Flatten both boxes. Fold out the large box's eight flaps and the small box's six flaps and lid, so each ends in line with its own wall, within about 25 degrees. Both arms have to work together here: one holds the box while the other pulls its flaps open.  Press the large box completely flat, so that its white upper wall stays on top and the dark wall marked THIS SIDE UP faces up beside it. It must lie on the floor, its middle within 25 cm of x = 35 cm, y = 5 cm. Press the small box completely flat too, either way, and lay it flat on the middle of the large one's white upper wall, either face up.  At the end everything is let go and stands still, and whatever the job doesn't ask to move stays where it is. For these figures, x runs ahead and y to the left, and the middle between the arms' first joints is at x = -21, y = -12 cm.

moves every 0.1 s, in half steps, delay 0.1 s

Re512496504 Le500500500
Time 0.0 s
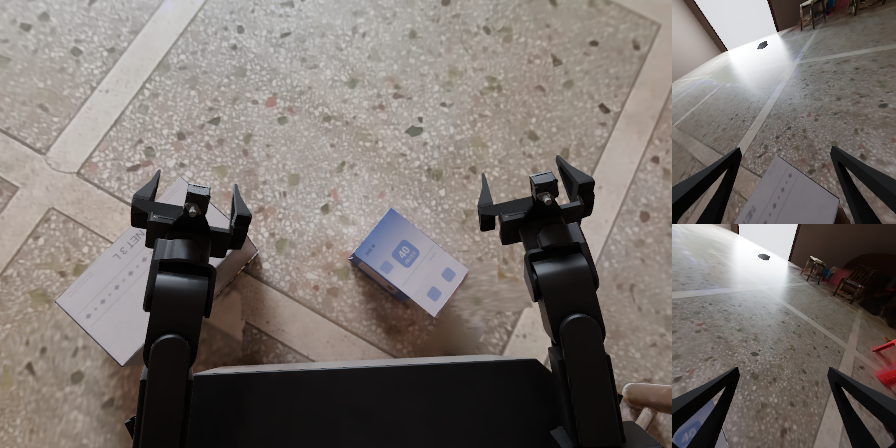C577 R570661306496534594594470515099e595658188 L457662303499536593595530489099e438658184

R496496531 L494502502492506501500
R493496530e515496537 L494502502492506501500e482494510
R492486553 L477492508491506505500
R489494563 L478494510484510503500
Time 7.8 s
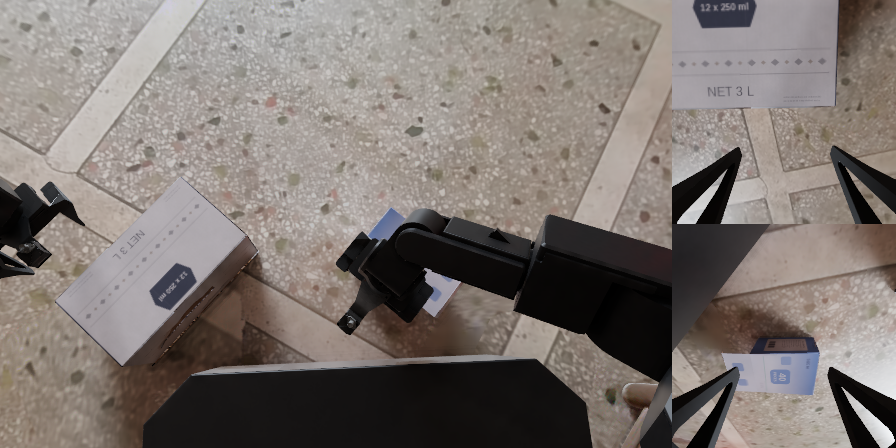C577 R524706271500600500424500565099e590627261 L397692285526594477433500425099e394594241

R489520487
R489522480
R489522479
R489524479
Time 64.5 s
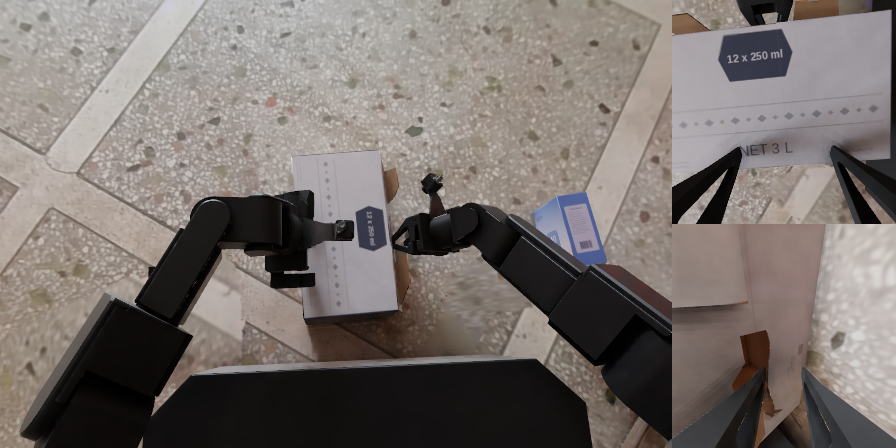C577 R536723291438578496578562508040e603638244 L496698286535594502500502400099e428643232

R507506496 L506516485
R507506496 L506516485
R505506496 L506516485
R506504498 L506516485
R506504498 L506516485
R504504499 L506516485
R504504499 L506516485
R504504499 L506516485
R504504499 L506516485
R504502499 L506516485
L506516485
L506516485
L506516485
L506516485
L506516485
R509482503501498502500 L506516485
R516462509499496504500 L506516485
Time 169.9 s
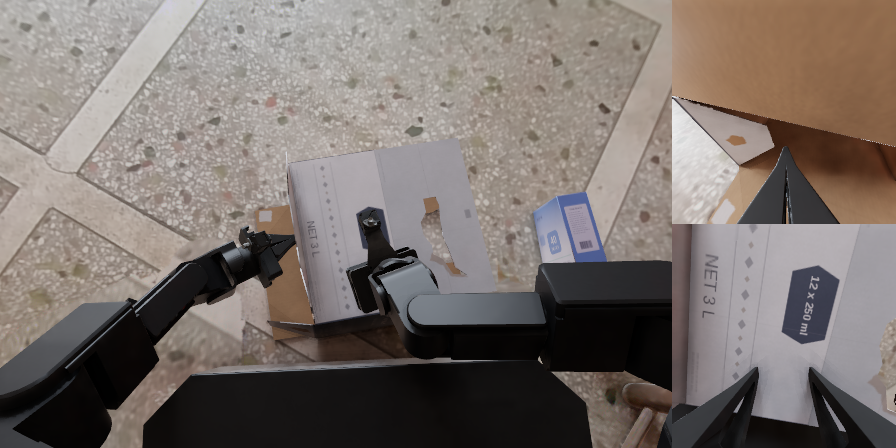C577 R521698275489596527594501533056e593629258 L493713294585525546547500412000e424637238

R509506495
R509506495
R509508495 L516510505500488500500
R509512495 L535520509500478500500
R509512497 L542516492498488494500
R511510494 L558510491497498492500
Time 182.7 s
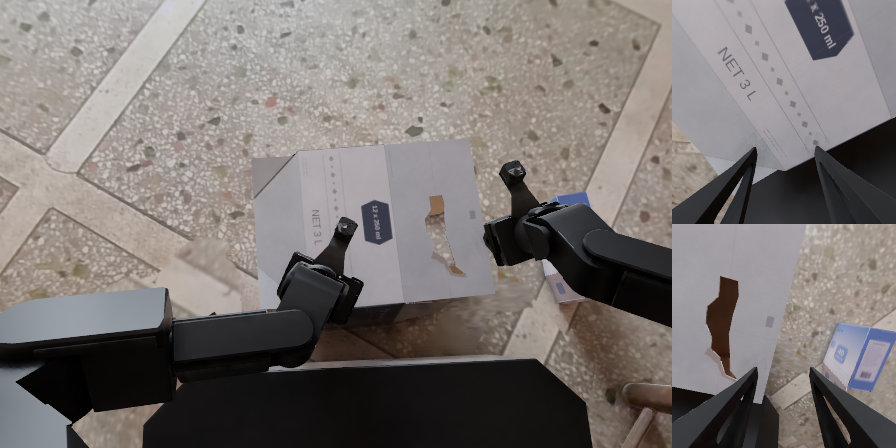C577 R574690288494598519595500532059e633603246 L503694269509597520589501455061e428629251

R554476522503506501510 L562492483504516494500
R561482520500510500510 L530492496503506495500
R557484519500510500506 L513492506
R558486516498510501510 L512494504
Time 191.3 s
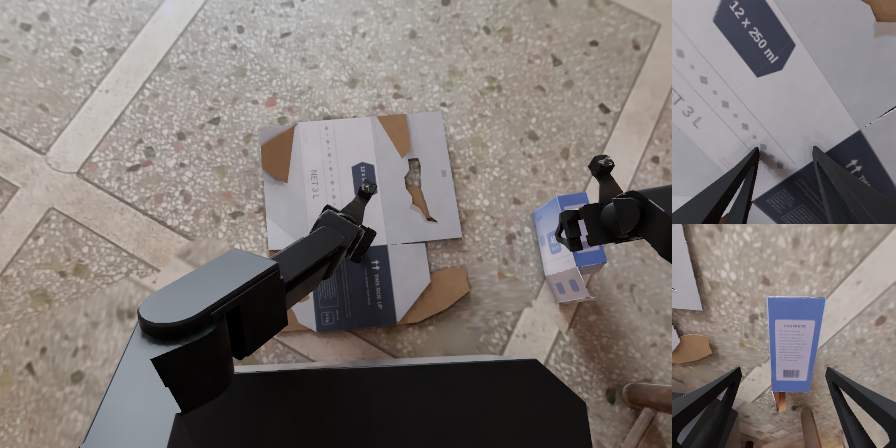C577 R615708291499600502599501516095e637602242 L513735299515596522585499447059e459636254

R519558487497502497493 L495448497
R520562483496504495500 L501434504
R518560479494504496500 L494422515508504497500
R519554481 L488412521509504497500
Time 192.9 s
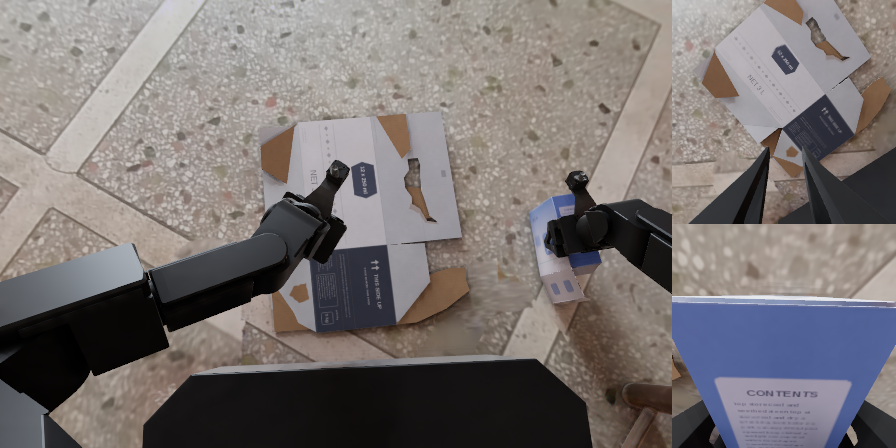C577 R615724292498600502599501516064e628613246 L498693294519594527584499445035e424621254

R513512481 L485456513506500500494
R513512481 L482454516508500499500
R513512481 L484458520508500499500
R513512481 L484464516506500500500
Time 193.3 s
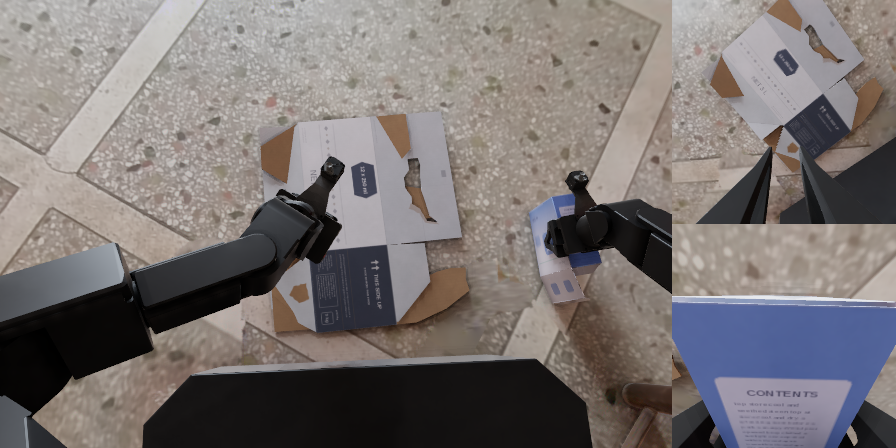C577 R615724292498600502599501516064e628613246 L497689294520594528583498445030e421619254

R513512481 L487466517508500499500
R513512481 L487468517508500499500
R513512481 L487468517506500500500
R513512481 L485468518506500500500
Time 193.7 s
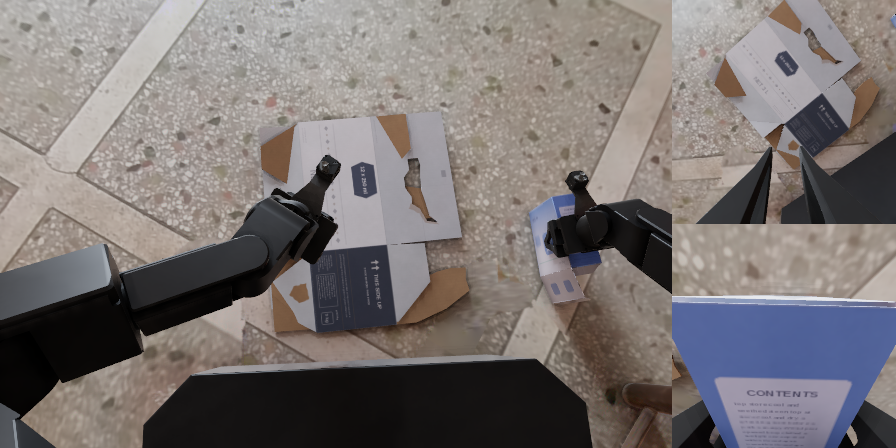C577 R615724292498600502599501516064e628613246 L496686293521594528583498444030e419617253

R513512481 L487470519508500499500
R513512481 L489478518506500500500
R513512481 L493482517
R513512481 L493482517
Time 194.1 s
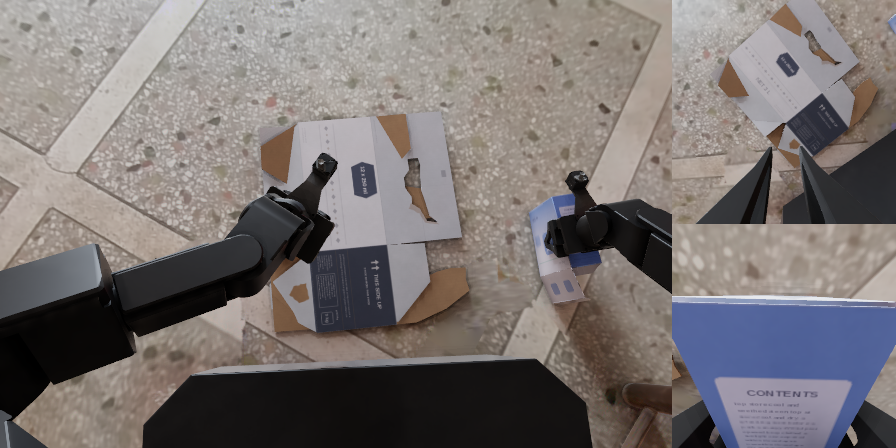C577 R615724292498600502599501516064e628613246 L495684293521593529583498444030e417616253

R513512481 L493484517
R513512481 L493482517
R513512481 L494488513
R513512481 L496494508
R513512481
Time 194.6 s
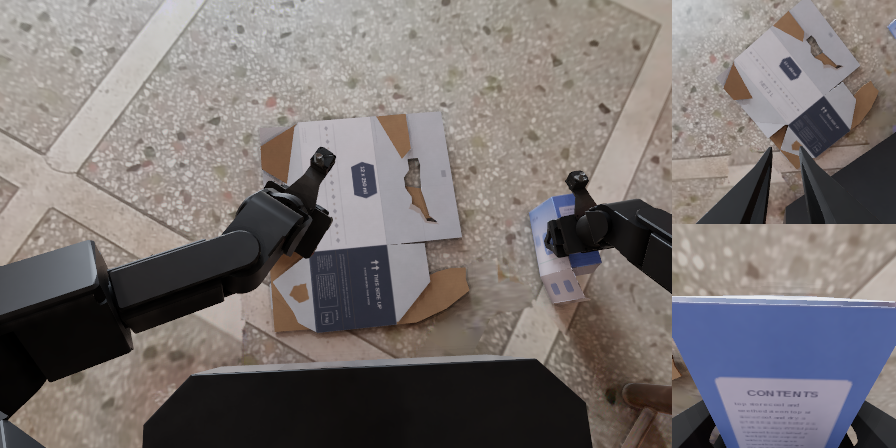C577 R615724292498600502599501516064e628613246 L494682295521593531583499444030e417615253

R513512481
R513512481
R513512481
R513512481
R513512481
R513482481 L504488499508508504500
R513452481 L508478497513514508500
R508428487 L511474490511518509500
R509414503 L515478487513520508495
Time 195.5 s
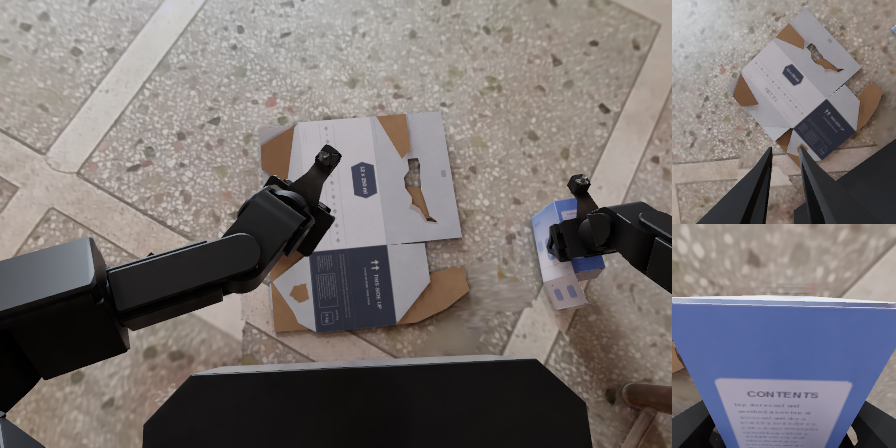C577 R616720289500600499599500516064e631610244 L495678297520591537580507440030e417613255

R497412511 L513476487514522510495
R488422508 L512480485511520509500
R477428508501502502490 L513476489514520510500
R469430515496508501490 L513476487515522512500
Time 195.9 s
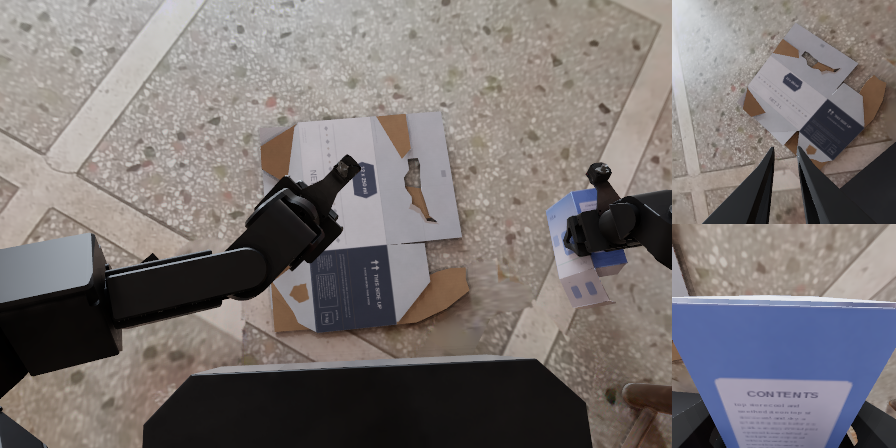C577 R616706289501600499599499515064e637601241 L498672296519587544570519431025e417609257

R467438520499506504490 L513480487511520509500
R455448528500508506490 L513480487511518507495
R448456522493514504490 L511480488513518508495
R442460528493514504490 L509480489511518509500
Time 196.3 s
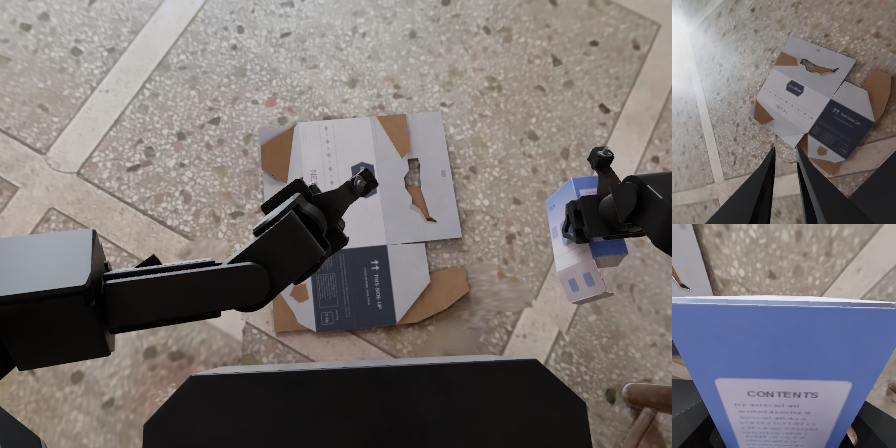C577 R610696291501600494600500508064e638598243 L500666295520583551559532425021e418605260

R422460537494510508490 L509480489511518509500
R422462537494510506490 L509478490514520510500
R429462534493512504490 L510480486512520511500
R429460534494512506490 L511480488512518511495
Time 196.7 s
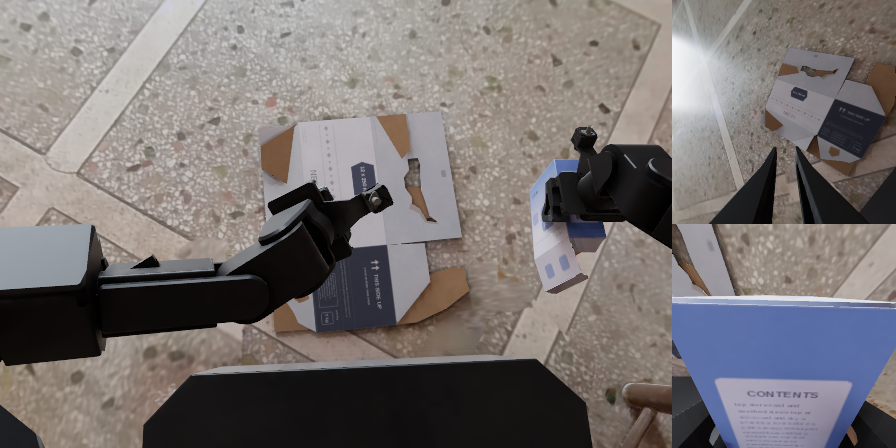C577 R598690296499599487600501498064e633598249 L502661294522579558546544423020e418601262

R429460534494514506490 L511480488512518511495
R431462534493514504490 L513478489513520508500
R434462535493512504490 L515478489513520508500
R434464535493514504490 L513478489512520511500
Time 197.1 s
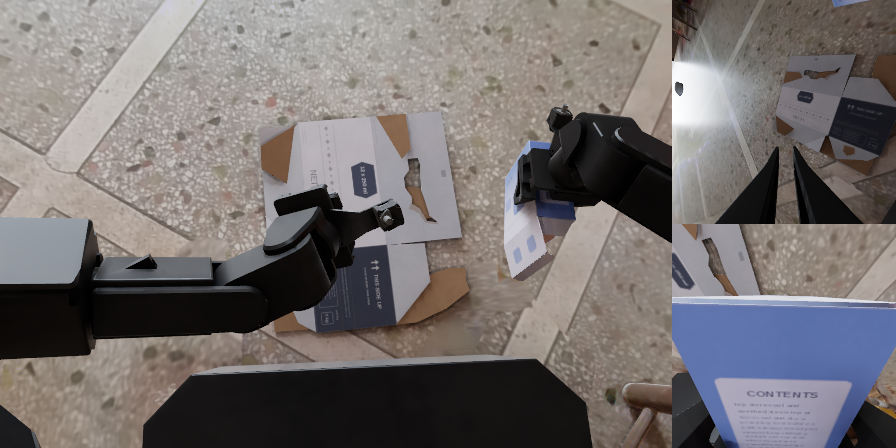C577 R583683300495598481599503489064e626598256 L504655294525574563533555423015e419597264

R441464537493516504490 L513478489512520511500
R440464535493516504490 L516476490513520508495
R441462537492516503490e448474545 L516480486513520508495
R438462536491516503490e446468546 L516480486514520510500
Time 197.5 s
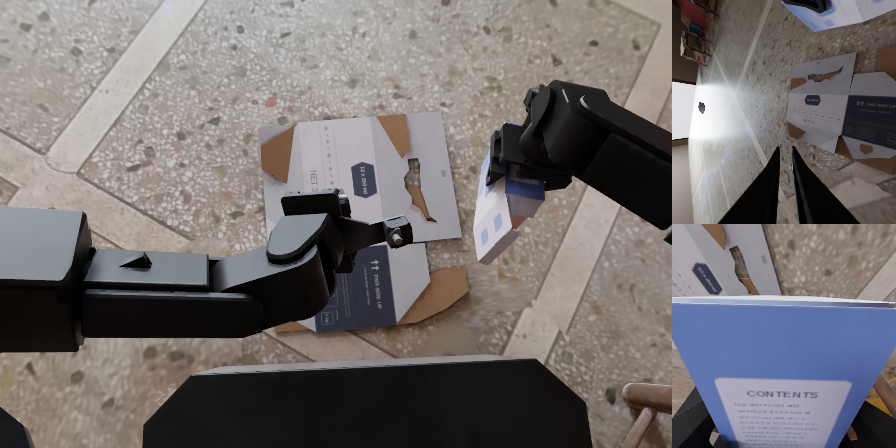C577 R570677305489596475597505478064e616598264 L506650293529568567519565426012e419592266

R446462541493514498490 L516480486511520509500
R443468532490516501490 L518476490513520508500
R444472529490516501490 L518476490514520510500
R443468532492514503490 L517478488512520511500
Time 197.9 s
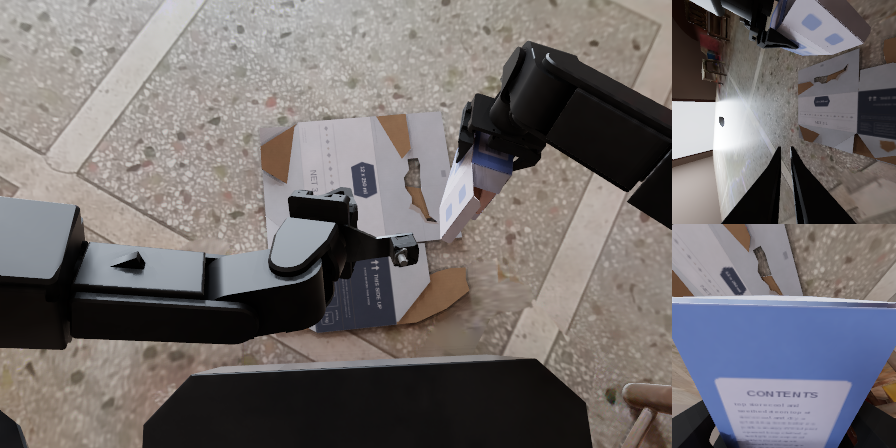C577 R557670311486594469595504469064e605593272 L508644292533562571505574433010e420587267

R442464534492516503490e436460534 L519478487513522508500
R442464534492518503490e431454534 L521478489513522508500
R453462541496514495490 L521478489511520509500
R446466535492516501490 L524472490514520510500
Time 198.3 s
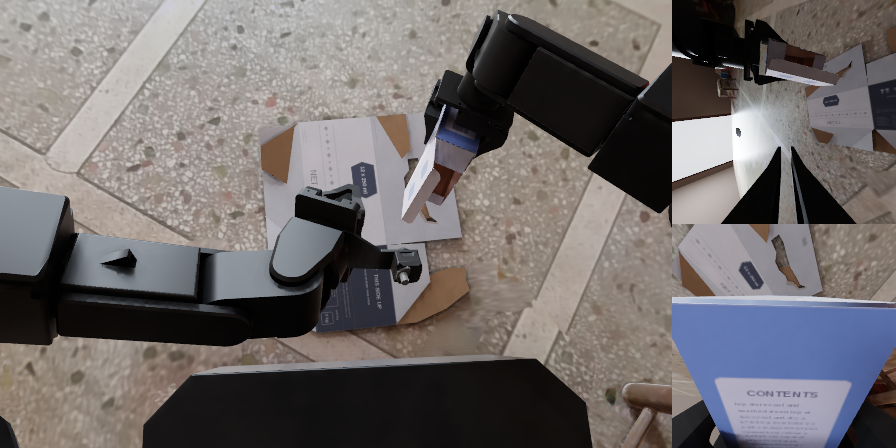C577 R544664315481592465591503460064e592588278 L510639292538557573491580441010e420582268

R444470534490518501490 L528472489514522510500
R444470534490518501490 L531482492513522508489e513490508
R450468534492516501490 L528492497513520508489e511498507
R460470530494516500490 L525498500508516506500
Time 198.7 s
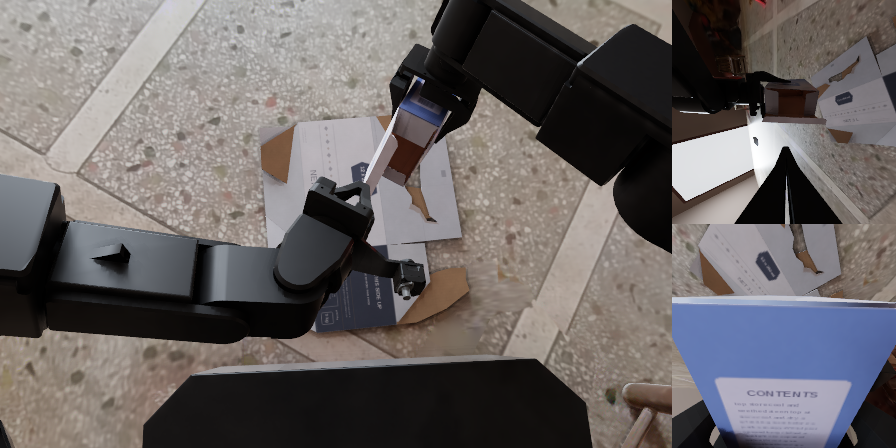C577 R532658320476588459587501451064e577585282 L513633291544552573478585453000e421577269

R471476527496514499490 L523500501508514504500
R489486518500510500490 L518498503505508503500
R504494511502506499490 L518512509
R508494506 L522518514
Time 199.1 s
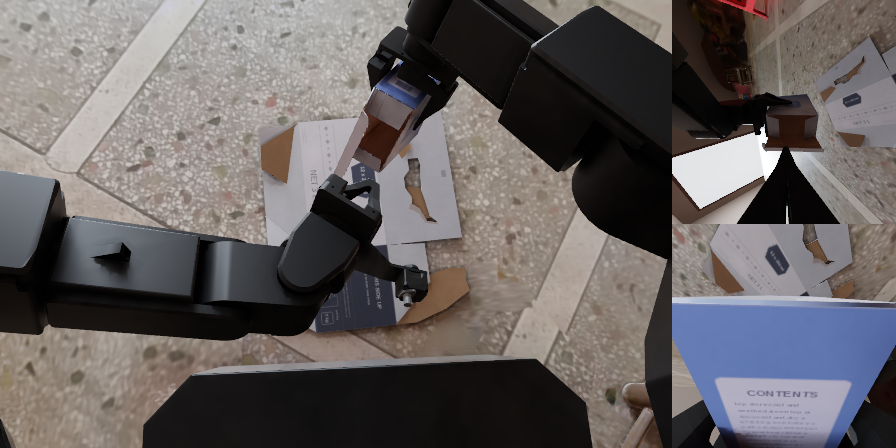C577 R525655323474587459584500447064e567583283 L515632292548549573474587459000e422576269

R506494506 L524522515
R506496506 L519520513e517520507
R508494506 L518520509e515520506
R506494504 L519518506
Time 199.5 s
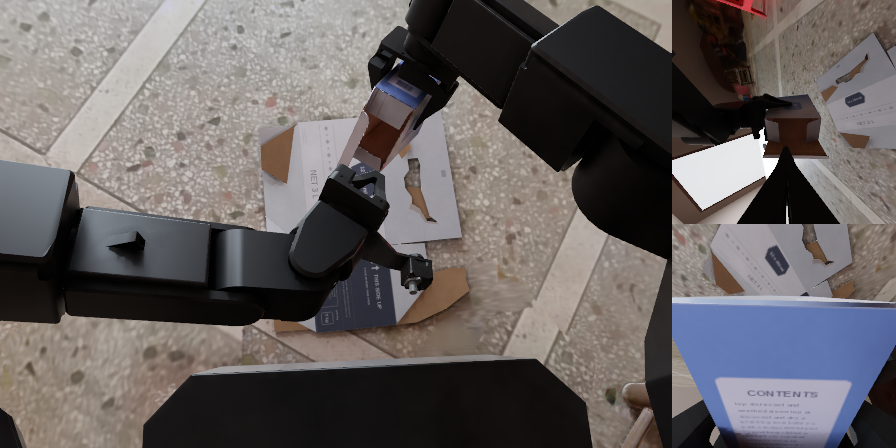C577 R525655323474587459584500446064e567583283 L517634295548550572473587459000e424577271

R506496504 L520514508
R505498503 L522514508
R505500503 L518514503
R504500501 L516512497
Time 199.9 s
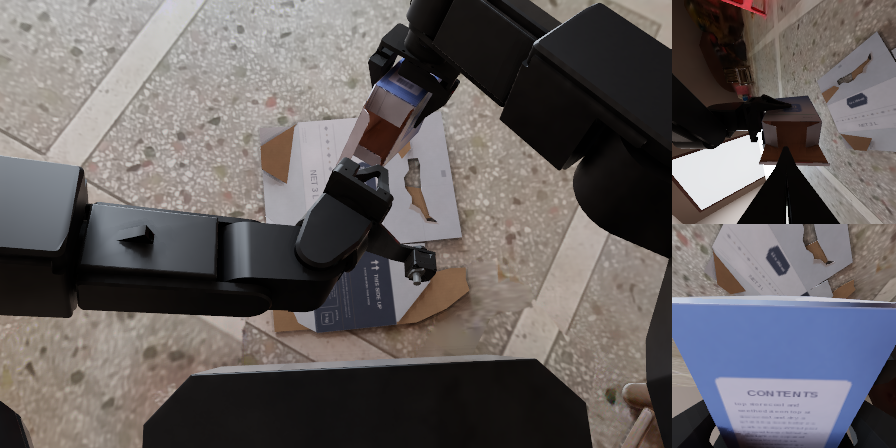C577 R526654324473587459584500446064e568582283 L519635297548549573472587459000e425578271

L513510496
L513508496
L513508496
L513508496
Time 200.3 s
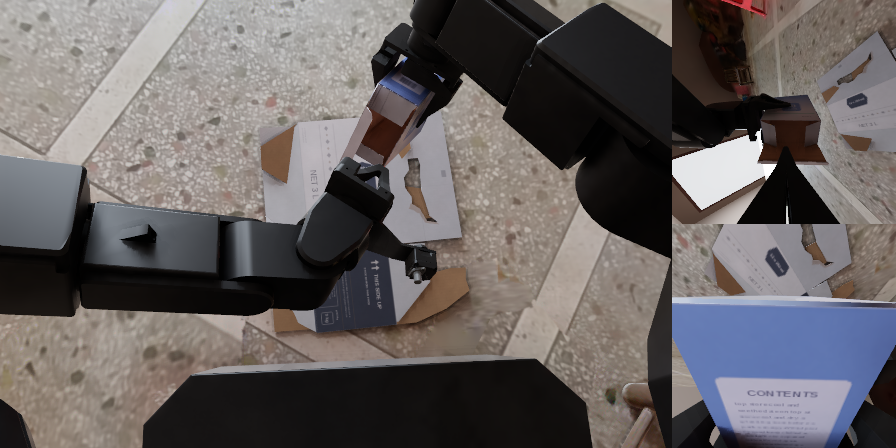C577 R526654324473587459584500445064e568582283 L519636297548549573472587459000e425579271

L511508494
L506504498
hold
hold
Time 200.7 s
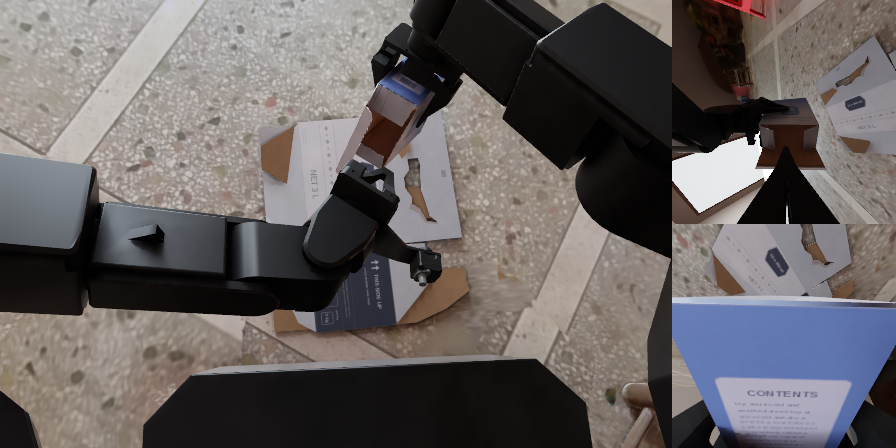C577 R526654324473587459584500445064e568582283 L520636297548550572472587458000e427580272

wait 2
L511518520
L520536540
L520544552
L512542555
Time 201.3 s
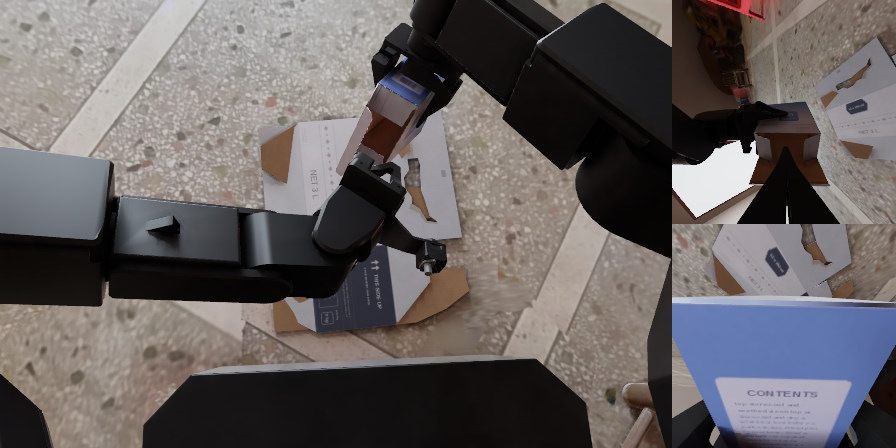C577 R526654324473587459584500445064e568582283 L523641301550551571472586458000e429581273

L487524549
L463512540
L464508537
L465512546503494503500
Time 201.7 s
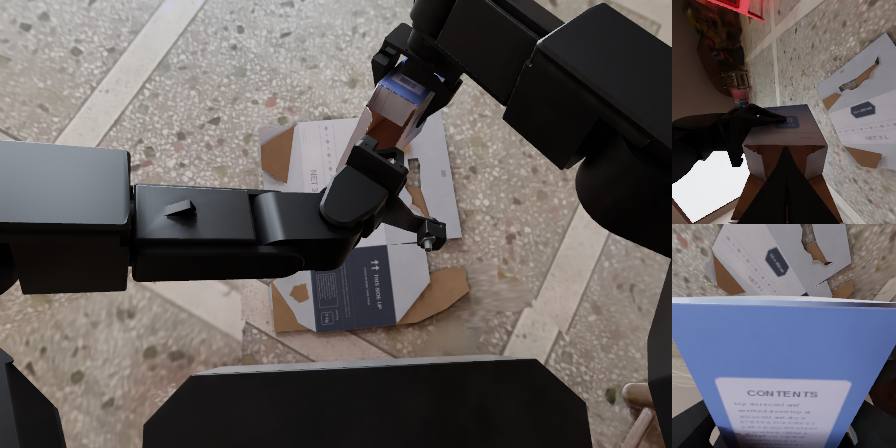C577 R526654324473587459584500445064e568582283 L524645307551550570473586458000e432583274

L487516549503494503500
L503522546
L507516527
L504510507
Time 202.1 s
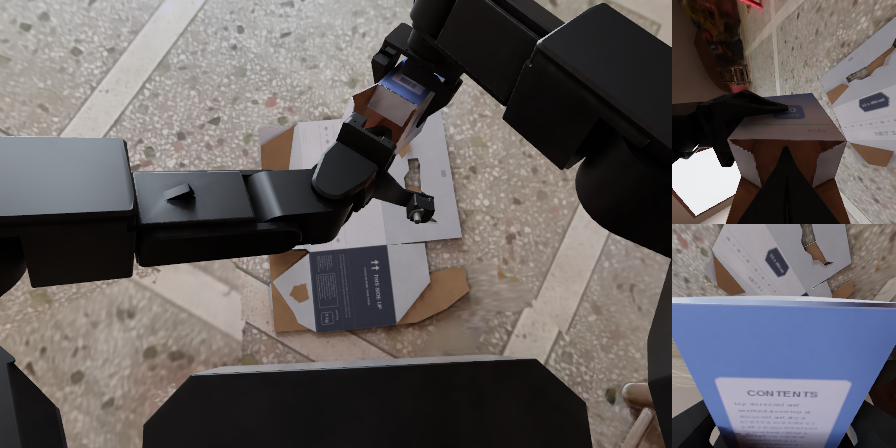C577 R526654324473587459584500445064e568582283 L523649316548550572472587458000e432584274

L493500498500500500525
L494498494500502500525
L487494487500500500540
L480490485501500502527
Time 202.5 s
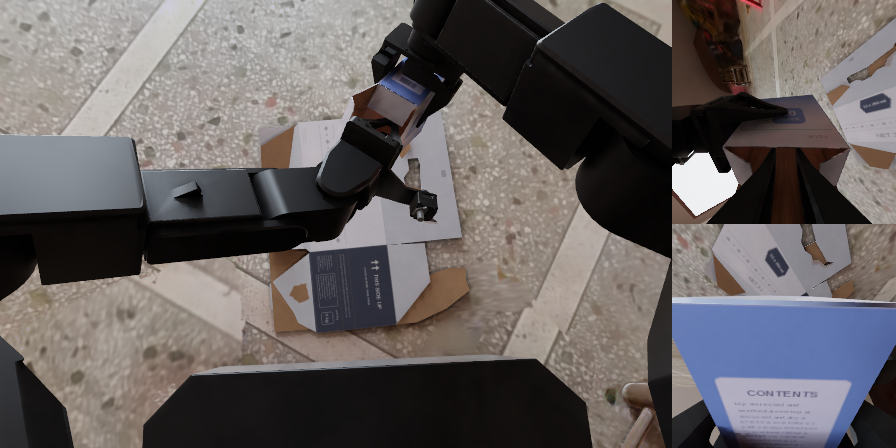C577 R526654324473587459584500445064e568582283 L523649316548550572472587458027e433584274

L477486482501500502539
L473486488501500502529
L477488493502500499540
L476490498503498501527
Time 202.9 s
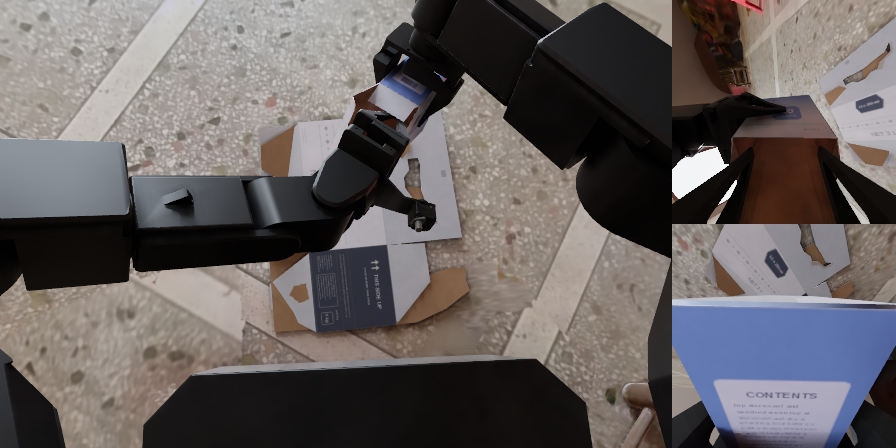C577 R527655324473587459583500445064e568582283 L522647312549550571473586458077e431584274

L478492499503498501515
L484494501
L471480482503498501486
L459468467503498501486
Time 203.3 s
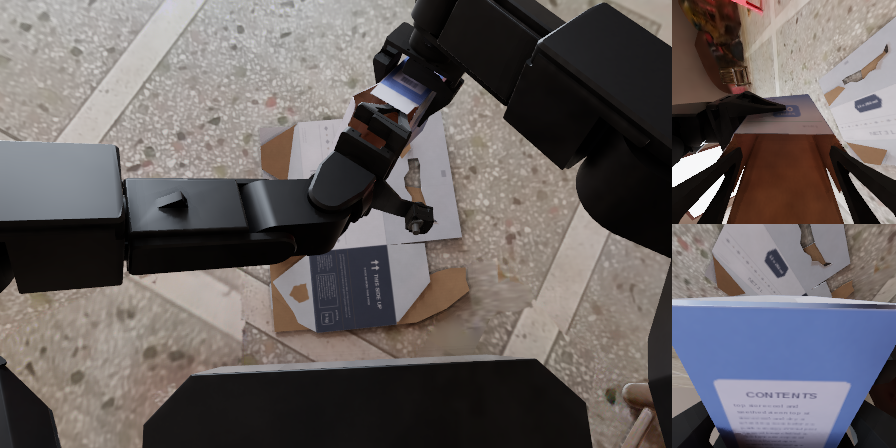C577 R527655324473587459583500445064e568582283 L521646311549550571473586458094e430583273

L459466459501500502493
L472480473
L481484475500502500486e472496486
L476484479501500502486e470496485
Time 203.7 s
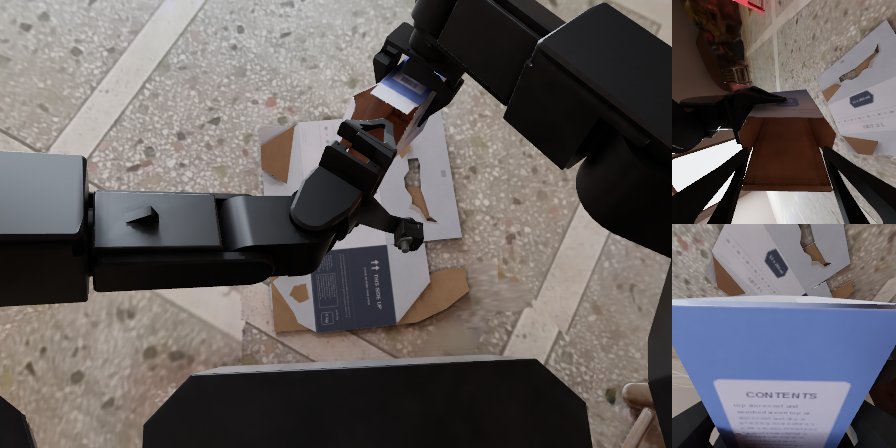C577 R527655324473587459583500445064e568582283 L517642305549550571472586458080e424580271

L471480482502498499493
L477484482
L482486485
L482486489
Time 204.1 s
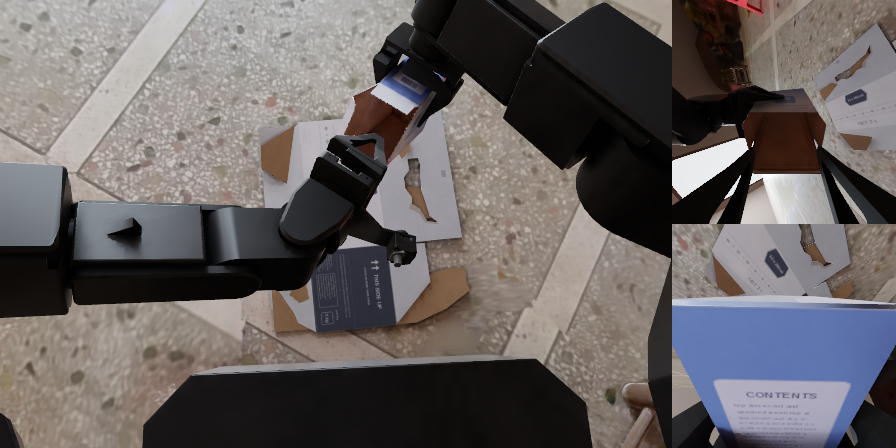C577 R527655324473587459583500445064e568582283 L515640301549551571472586458068e421580269

L480486490
L478486491
L480484492
L484488497
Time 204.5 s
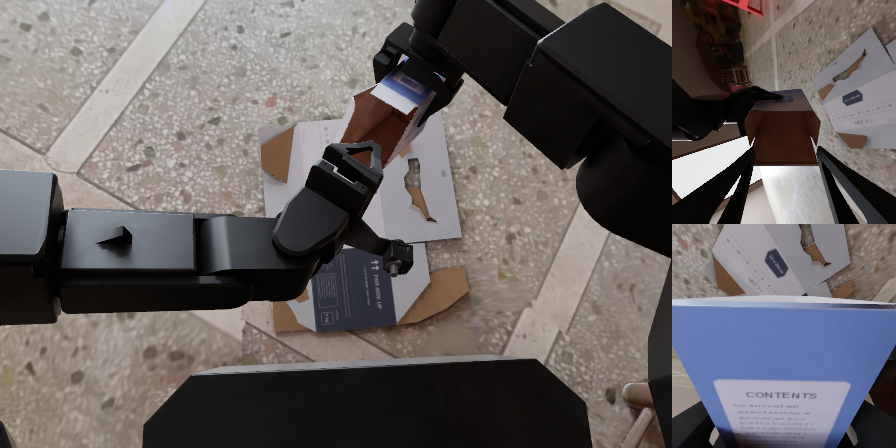C577 R527655324473587459583500445064e568582283 L513638298549551571473586457068e420580268

L485490501
L486492503
L486492503
L487492504
L487492504
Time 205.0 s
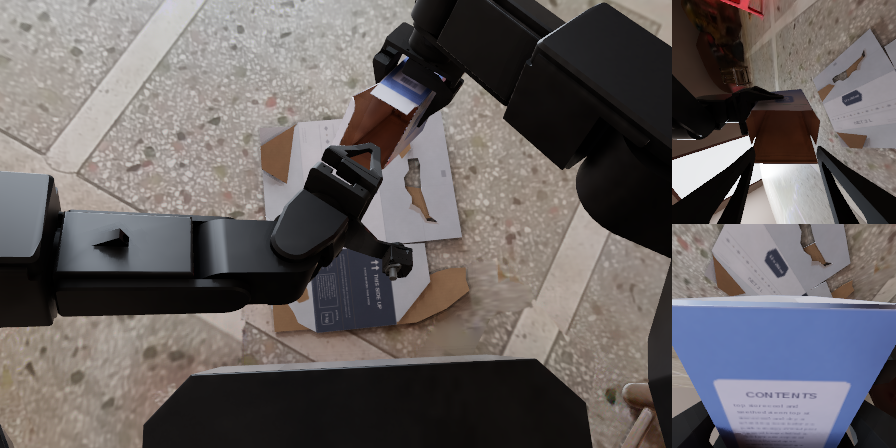C577 R527655324473587459583500445064e568582283 L513638298549551571473586457068e419580268

L489496504
L494498500
hold
hold
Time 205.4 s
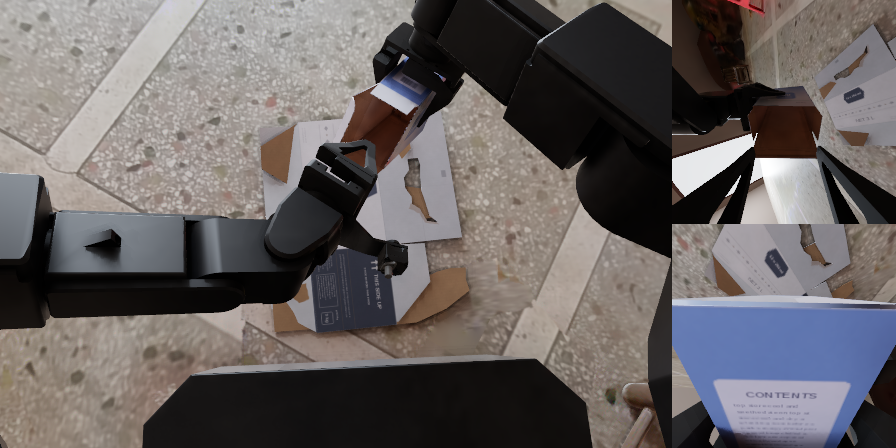C577 R527655324473587459583500445064e568582283 L512637299548550572473587458068e417579267

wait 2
R501502497503490503490 L473492488
R503504495508482506490 L446484478
R506506494511478507490 L427482472
R511504496506488504490 L457494479
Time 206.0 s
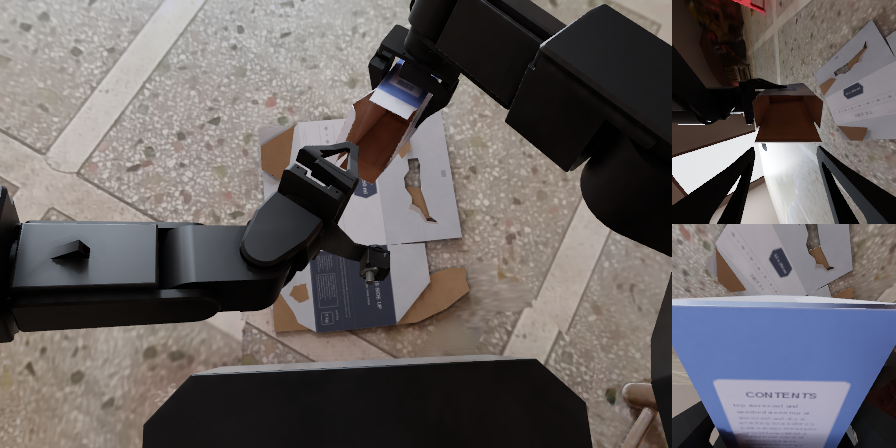C577 R526655323474588461589506455064e571582283 L502634296548549573473587459068e411576263

R510508492508484504490 L481498481495502497500
R507510489513470508490 L490498484492504494500
R510510486514466510490 L477498489479500488500
R515512487514468510490e542498494 L473502494469498483500
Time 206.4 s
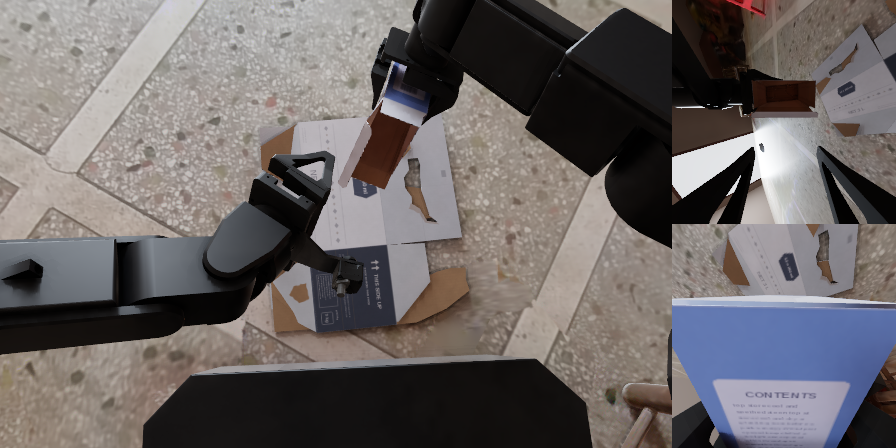C577 R526654323476590464594513469064e576582283 L499634293551552569475585454068e405574258

R511516484514468510490e538498494 L475498502471498482496
R513514481513466506490 L480498509470498480500
R513508487515466508490 L478500516470498480495
R513510489518466509490 L473504522473496482500
